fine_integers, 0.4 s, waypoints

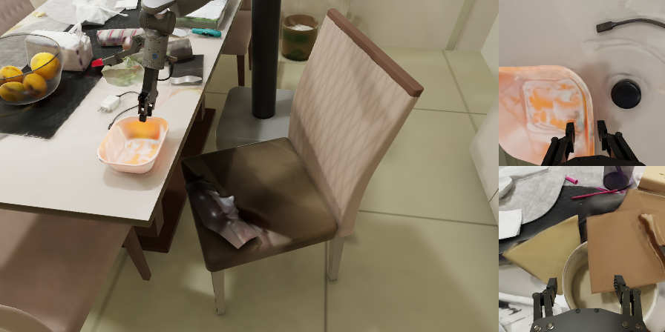R 461 -217 143, 79 13 -60, 15 -99 -1, 72. L 229 854 65, 19 40 -90, 1 -92 -40, 30. Camera -183 1629 710, 11 -69 -72, -99 -15 -1
46074,-21729,14305,-27360,-1996,-13582,7238,22851,85406,6498,-27159,479,-2648,2987

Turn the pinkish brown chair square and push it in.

46074,-21729,14305,-27360,-1996,-13582,7240,19076,86717,14634,-25021,375,-2972,5255
